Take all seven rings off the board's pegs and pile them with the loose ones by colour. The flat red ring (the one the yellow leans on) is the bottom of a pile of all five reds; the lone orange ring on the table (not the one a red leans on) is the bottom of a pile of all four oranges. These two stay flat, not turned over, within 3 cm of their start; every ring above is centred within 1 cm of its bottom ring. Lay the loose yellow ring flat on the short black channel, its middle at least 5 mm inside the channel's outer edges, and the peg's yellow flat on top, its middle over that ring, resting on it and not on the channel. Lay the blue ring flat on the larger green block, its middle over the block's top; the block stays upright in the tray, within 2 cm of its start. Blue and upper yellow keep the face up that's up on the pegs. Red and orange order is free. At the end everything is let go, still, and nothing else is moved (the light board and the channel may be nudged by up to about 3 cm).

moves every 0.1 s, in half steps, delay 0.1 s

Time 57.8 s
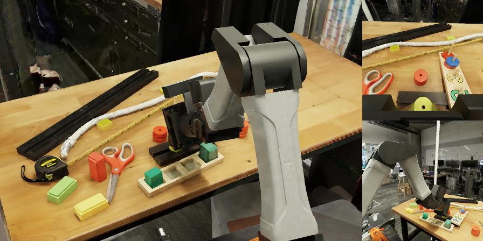C534 R493653457455550574586500552033

R493426522517500505517
R492402526522498507510
R491378533528498507500
R491412558516498503514
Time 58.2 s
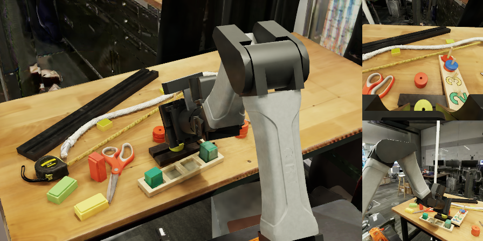C534 R492647458454545577586499552049

R491456582504496499515
R495460621499498498506
R498458641499498496500
R513458640497498497500
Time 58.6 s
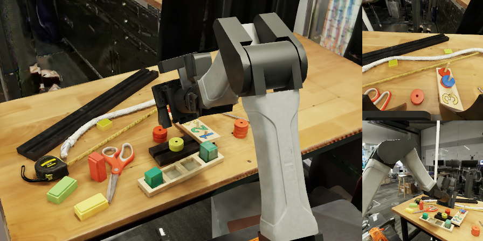C534 R489643471455551573585500552062

R522454637499500498500
R529466619495500498500
R531482602493498498500
R525504570495496498500
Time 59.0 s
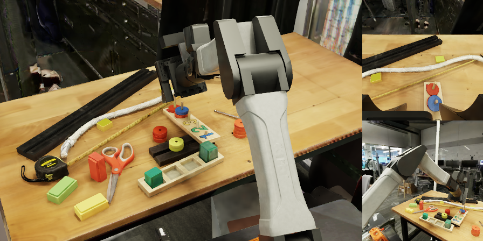C534 R492640489458559569587503550062

R520520544497496499500
R515542518496498499500
R512556504492500501500
R512546504494500500500
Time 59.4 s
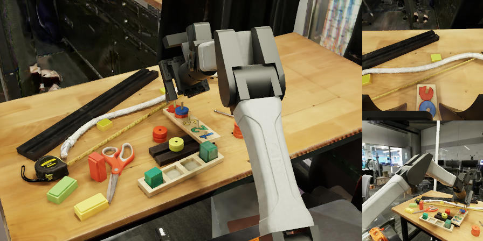C534 R494647492459563566587504549062

R513536506
R512522509498500501500
R512516509
R512512509
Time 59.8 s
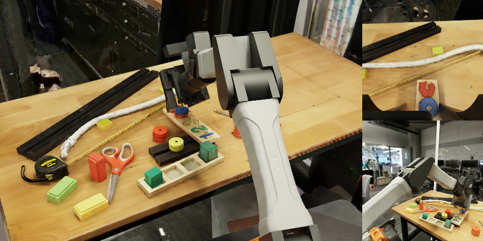C534 R494652491460565565587505549062

R512508509
R512506510
R512504510
R512504510
R512506510
